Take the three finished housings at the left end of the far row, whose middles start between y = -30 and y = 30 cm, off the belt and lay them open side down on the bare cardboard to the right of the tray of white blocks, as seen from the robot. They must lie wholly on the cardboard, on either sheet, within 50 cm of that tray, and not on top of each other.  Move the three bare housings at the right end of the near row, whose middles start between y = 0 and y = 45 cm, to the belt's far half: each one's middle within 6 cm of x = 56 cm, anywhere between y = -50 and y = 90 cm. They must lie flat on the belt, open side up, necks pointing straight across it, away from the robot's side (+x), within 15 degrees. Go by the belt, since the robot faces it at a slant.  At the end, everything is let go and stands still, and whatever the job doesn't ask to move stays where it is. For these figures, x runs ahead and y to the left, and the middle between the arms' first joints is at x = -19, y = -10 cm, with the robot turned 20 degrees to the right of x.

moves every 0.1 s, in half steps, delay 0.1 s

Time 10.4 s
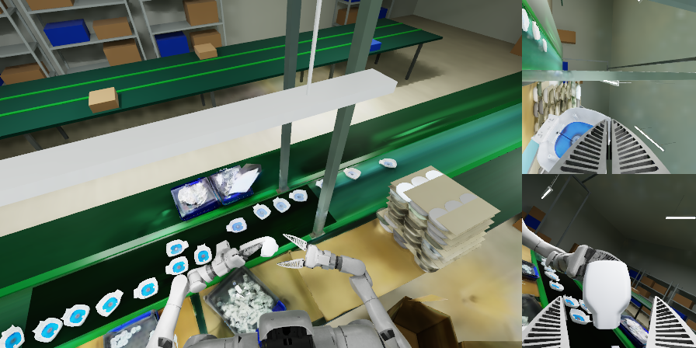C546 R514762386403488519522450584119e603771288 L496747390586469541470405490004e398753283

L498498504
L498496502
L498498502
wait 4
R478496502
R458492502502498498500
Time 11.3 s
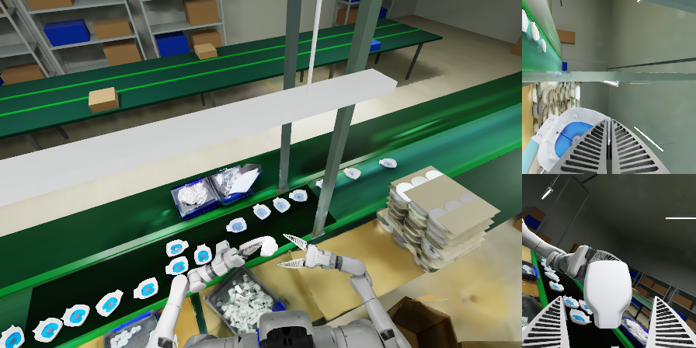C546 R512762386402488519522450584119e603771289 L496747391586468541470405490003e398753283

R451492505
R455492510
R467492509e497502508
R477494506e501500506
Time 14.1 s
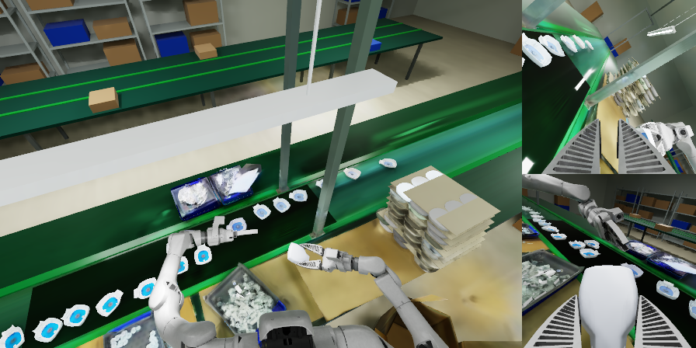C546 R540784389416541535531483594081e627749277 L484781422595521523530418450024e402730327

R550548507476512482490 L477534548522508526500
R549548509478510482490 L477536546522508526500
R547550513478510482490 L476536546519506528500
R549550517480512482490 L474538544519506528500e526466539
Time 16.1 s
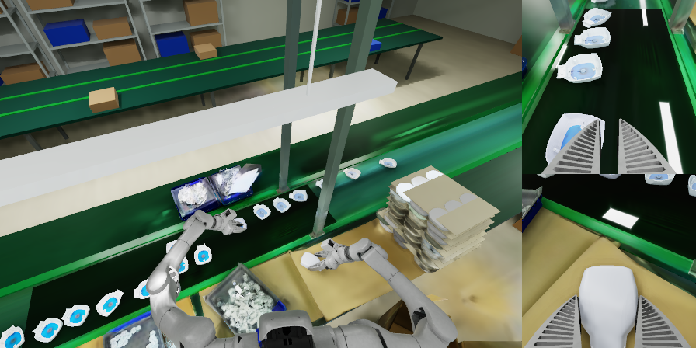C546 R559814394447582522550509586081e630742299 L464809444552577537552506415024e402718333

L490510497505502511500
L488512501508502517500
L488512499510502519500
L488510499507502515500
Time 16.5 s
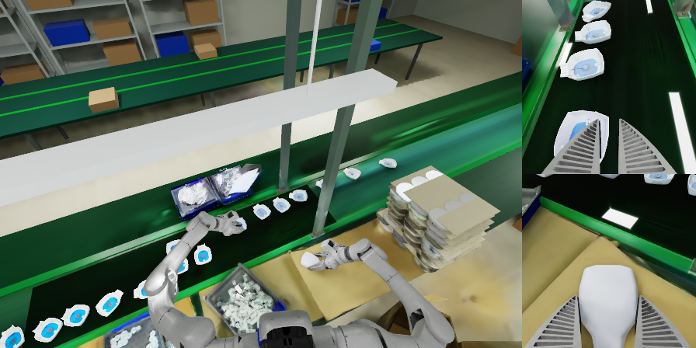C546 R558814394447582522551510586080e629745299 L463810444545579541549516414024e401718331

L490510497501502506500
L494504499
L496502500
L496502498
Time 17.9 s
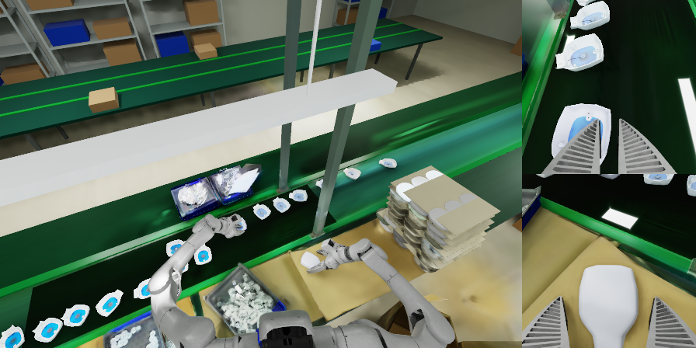C546 R559814394447582523551509586120e629745299 L462818446540582541547520414024e404720334

Re494510499 L507516507
Re492512501 L506512505
R496496500 L504506504502500500476
R500496502 L504502502502500500476
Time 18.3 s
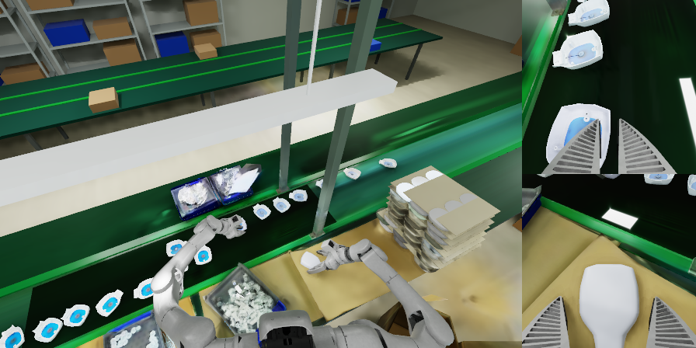C546 R559814394447582523551509586120e628746298 L463821447540582542547521414006e405721335

L504500500500500500494
hold
hold
hold
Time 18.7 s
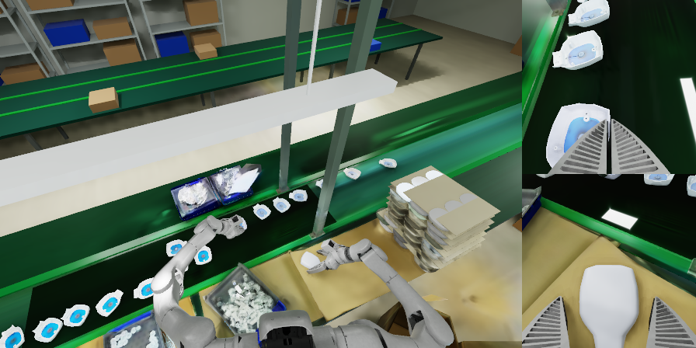C546 R559814394447582523551509586120e628745298 L463821447540582542547521414002e405721335

R504476498 L500488500
R508450497 L500474500
R513424487 L500446502
R516406483 L500426502
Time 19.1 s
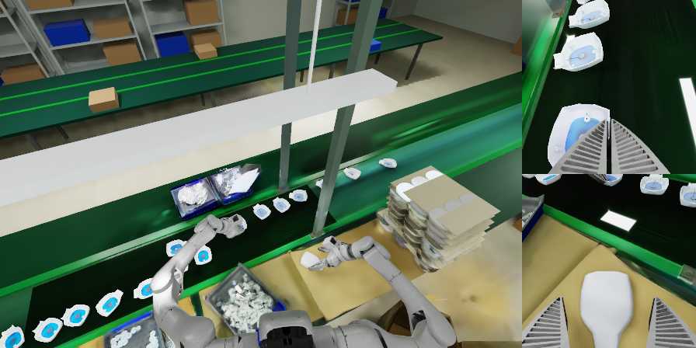C546 R560802395446581524551508586120e629743299 L463816446539582541547521414002e405719334

R509448487 L500448502
R501494490 L500480502
R499506492 L500496498
R499506492
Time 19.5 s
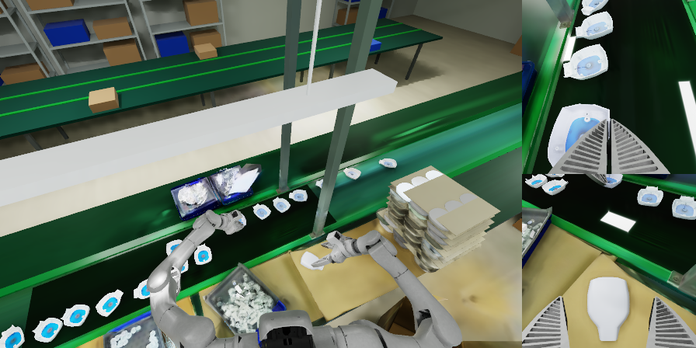C546 R562795394447581524551508586120e631740300 L463810447539582542547521414002e403717334

R499506492
R499506494
R498504496
R498502496
R498502498
hold
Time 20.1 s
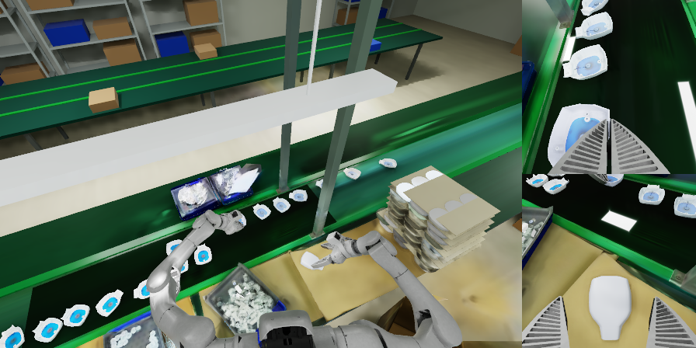C546 R562796393447581523551509586120e631740300 L463810447540582542547521414002e403716334

hold
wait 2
R477492514497504510500 L504478496496498484498
R453486526496506522500 L509456491493494469498
R448474541500510526500 L505454488491492467498
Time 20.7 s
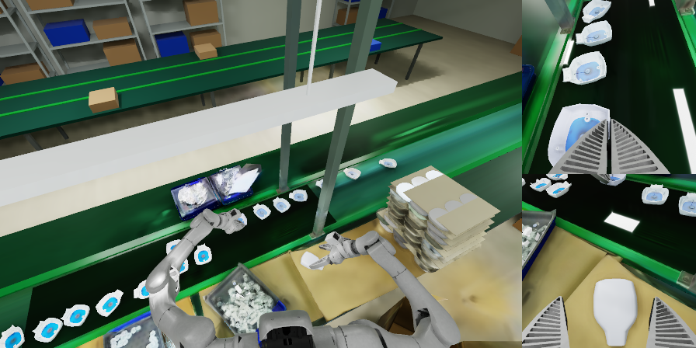C546 R557796394442578521551515584120e629742302 L465804446548578540551513415002e402716332

R444472541499510528500 L508458483489492467498
R442474537497508528500 L508456485491492467498
R444474537497508528500 L506458482491492467498
R444472537497510528500 L508460483489492465498
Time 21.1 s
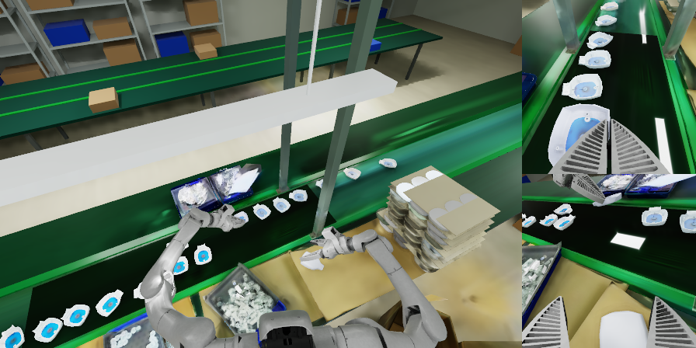C546 R545791401429566524552527581120e623750306 L468793443564566538556494417002e398717328

R443472533497510528500 L508460483489492465498
R441474530497508528500 L508460483489492467498
R441474528495508528500 L508460483489490467498
R441472530497508530500e465530511 L510460481489490467498e492526475
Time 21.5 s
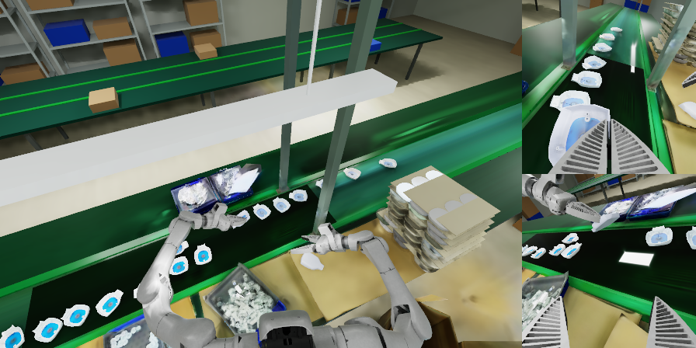C546 R533786406419552527550540577120e616758308 L471781440578550538556473422002e396719324

R441472528497508530500e463530507 L508466479489492467498e492530475
R447472531498508526500 L515472473487494465498
R443468529495508528500 L514468479487492465498
R443466529495508528500 L512464481487492467498
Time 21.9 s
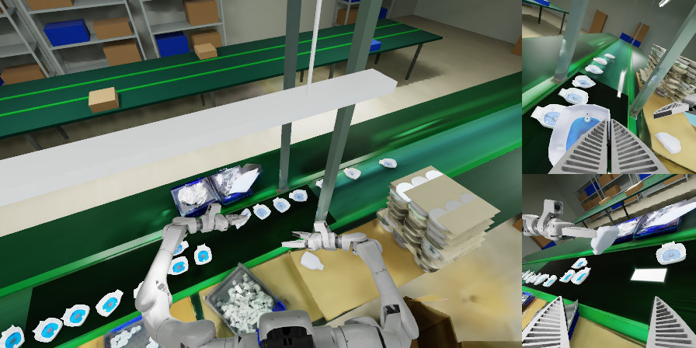C546 R522780412412536530545552573120e607764310 L473770436586531540551454427002e394723320

R443466527497508528500 L510466481487492467498
R443464525497510528500 L510466481487492467498
R444464523495510530500 L510468481487492467498
R448462523495508530500 L510466483489492467498
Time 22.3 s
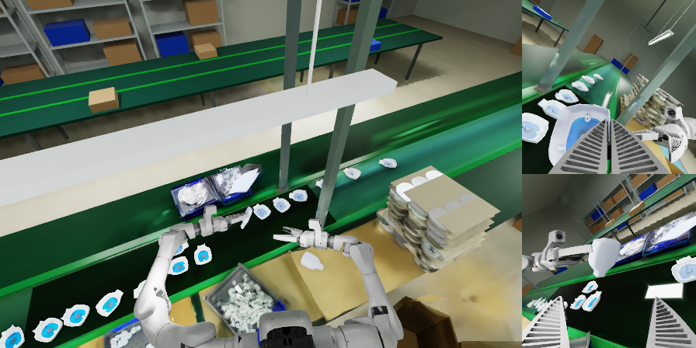C546 R510773416408519535538562568120e597770310 L475759433589511543540436434002e393728314

R450462523495508528500 L510468483487492467498
R448458521495508528500 L512468483487492467498
R450454519497508530500 L514466483487492467498e504544462
R454452518497508530500 L513468485487492467498e508548463
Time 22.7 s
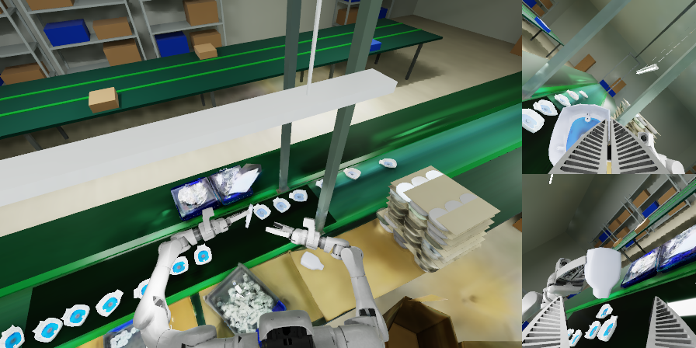C546 R500764421408502539529570565120e585774309 L476748431587492549526424441002e393734308

R456454516495508528500 L516476483487492465498
R465462513493508527500 L511480487487492465498
R473468509495510528500 L509484491487492467498
R485486505496506516500 L507496495492496481498
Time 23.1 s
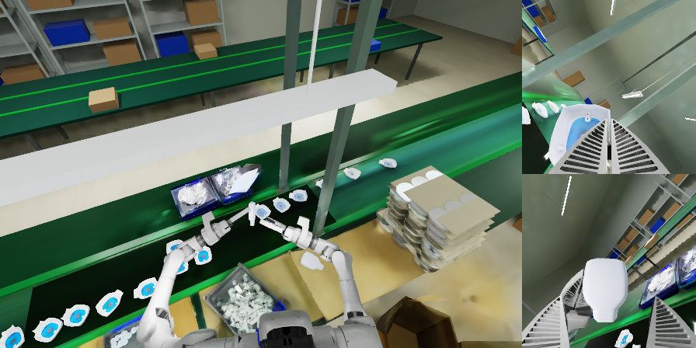C546 R493755424412485545518577562120e575777307 L478740428580475555508415448002e395741302

R494500499497502506500 L504508498497498494498
R502504502 L500506502
R502504502 L500504502
R502504502 L500502504
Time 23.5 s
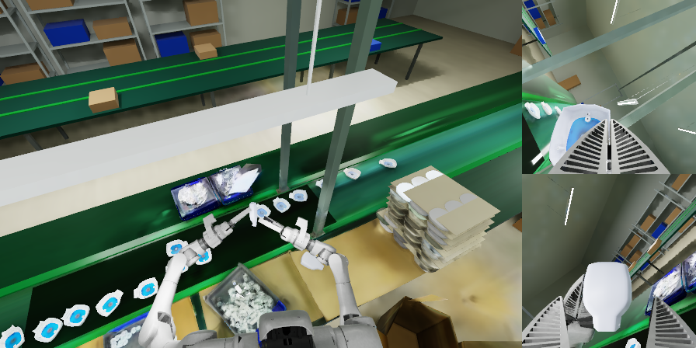C546 R492755423412483545517578561120e572778305 L479741428579473555506414450002e396744300

L498502504
hold
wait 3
R483494506
R465486513500502498500
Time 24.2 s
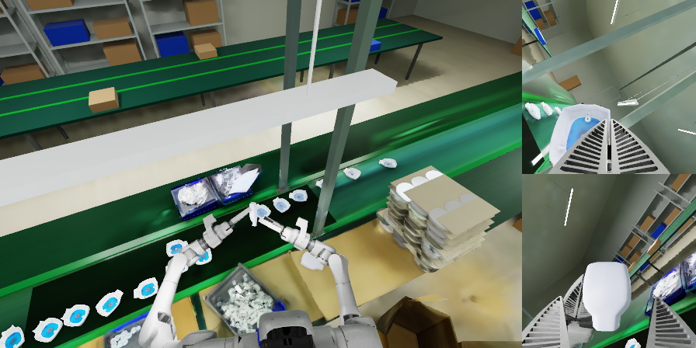C546 R491756424413483546517578560120e571778306 L478741428579473556506414450002e396744300

R456484518
R458482520
R470488519
R481488514
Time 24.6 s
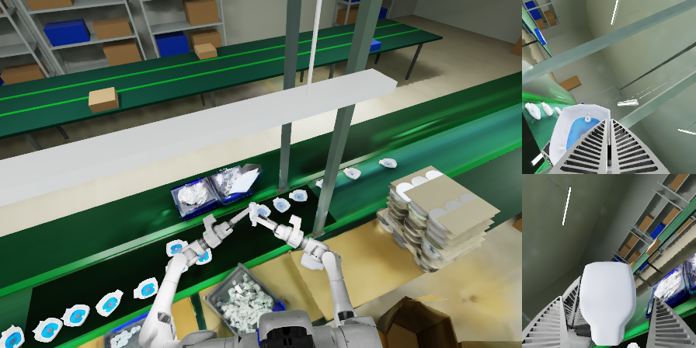C546 R483754427413484546518578560120e567777308 L478741428579473556506414450002e396744300

R489494507500500498460
R496496504500500498460
R496496500502500500468
R498496500502500500486
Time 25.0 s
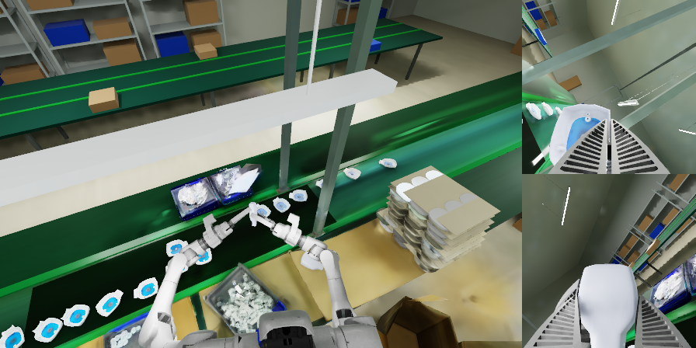C546 R482753428413484547518578560080e566777309 L478741428579473556507414450002e396744300

R498496500500500500487
R498498500500498500487
hold
L502502498500502500524
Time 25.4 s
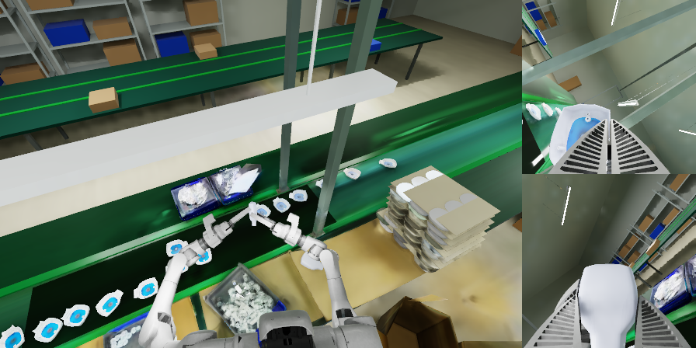C546 R482753428413484546518578560080e566777310 L478741428578473556507414450002e396744300

L500502498500502500524
L480504494500500502516
L461508488
R520500480501498488490 L445524487495494508500
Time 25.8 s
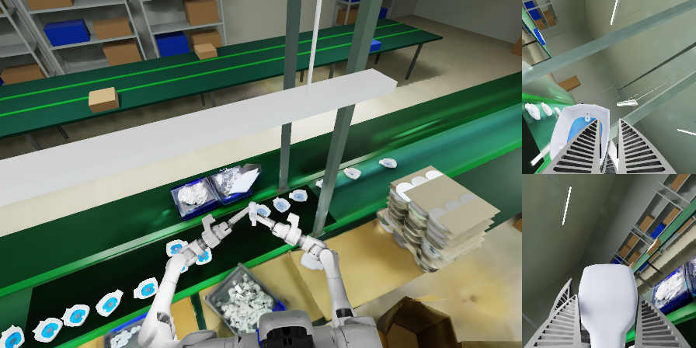C546 R482753428413484546518578560080e568777310 L475741427579473556506414449024e394742298

R542500462502496476490 L441538486491488513500
R553510453503498472490 L441542484489486515500
R547520448501496472490 L441546484489488515500
R545530448501496472490 L441546486489488515500
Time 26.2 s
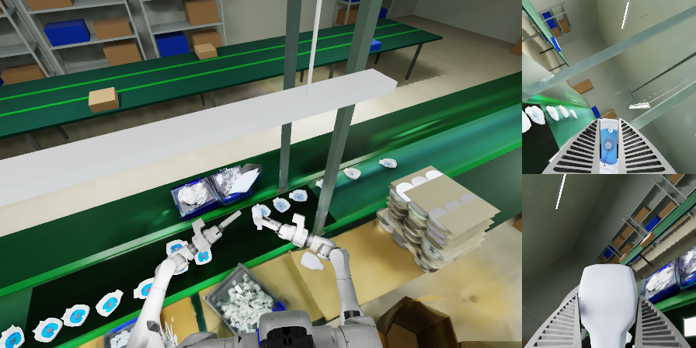C546 R490753419410499543529573562080e575776308 L462747425575484564518412456024e390738290

R545534452501496470490 L439544488488486517500
R541540450501496470490 L441544486488486517500e486478452
R539542451501496472490e574486479 L441548484489486515500e490482455
R535548453501496472490e583482476 L446552481489488513500
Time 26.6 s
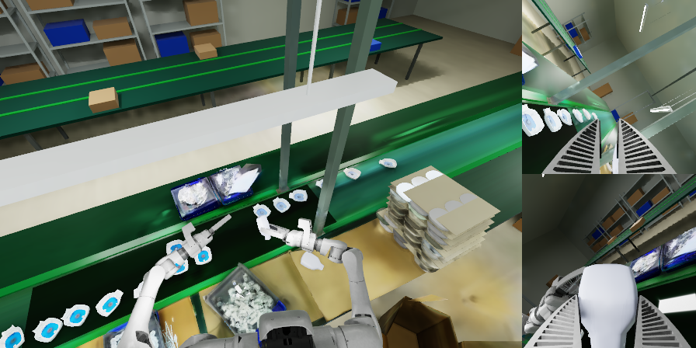C546 R498759409410516540540565564080e586775306 L450754423569496572532412464024e387732281

R538556457503498470490 L443548483489486515500
R532554455501496470490 L443546485489486515500
R532556457501496470490e566474482 L445550483487488515500
R530554461503496472490e574468479 L443548485487486515500
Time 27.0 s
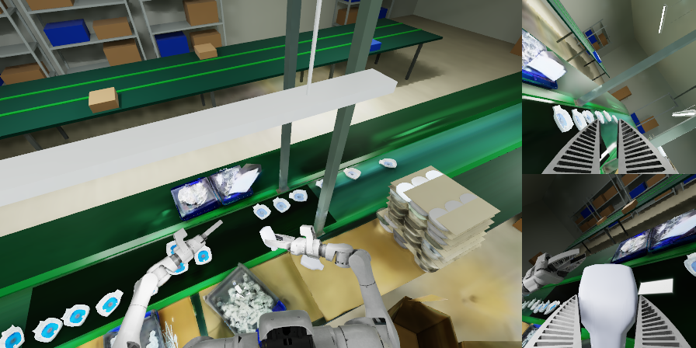C546 R504769400414534538551555567080e598771303 L438762420562509578545414474024e385728273

R530560461501496470490 L443546486489486515500
R524562460501496472490 L445550483489486513500
R522562462501496472490e551468487 L443546485489486515500
R522564464501496470490e557460489 L443548485489488515500
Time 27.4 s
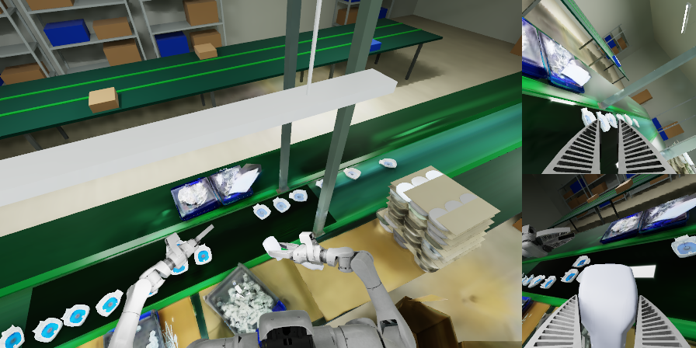C546 R508781392421550536558543569080e608766300 L425769418552520583555418486024e385724267

R525564468503496470490 L443548485489488515500
R521562470503496472490 L443546485489486515500e504506474
R519568470501496472490e533468507 L443546485489486515500e504508474
R516566475501496472490e537464516 L445546485489486513500
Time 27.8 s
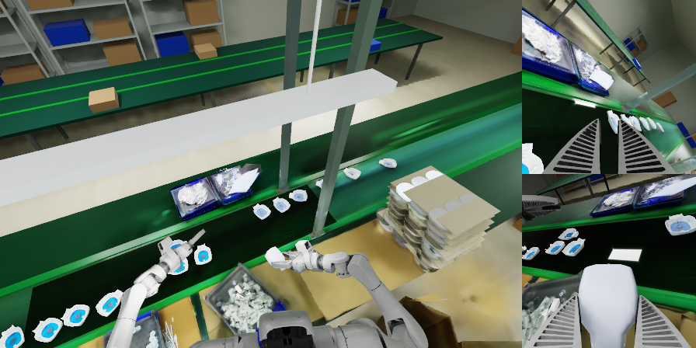C546 R512795385432565533564531571080e615761300 L413777416540531586565424497024e385724262

R519560486505496470490 L443544485489486513500
R513552491505496472490 L443542486489486515500
R509548491505496472490e502486540 L441540486491486515500
R504534496504496474490e499484554 L441538488491486515500
